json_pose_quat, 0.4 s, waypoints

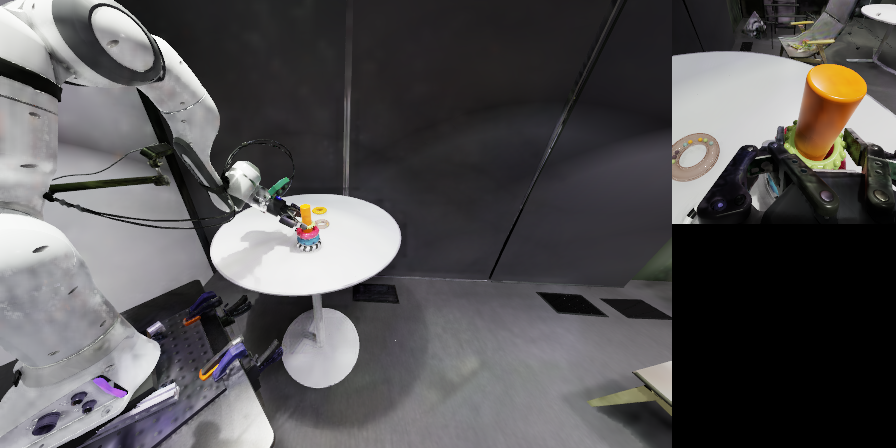R 590 97 116, 55 -67 -49, -77 -64 2, 64. Camera 192 -485 498, 61 63 -49, 72 -70 -1
{"arm": {"position": [0.590, 0.097, 0.116], "rotation": [0.220, 0.785, -0.363, 0.452], "gripper": 0.064}}

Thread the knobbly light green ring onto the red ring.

{"arm": {"position": [0.593, 0.097, 0.107], "rotation": [0.212, 0.785, -0.364, 0.453], "gripper": 0.044}}
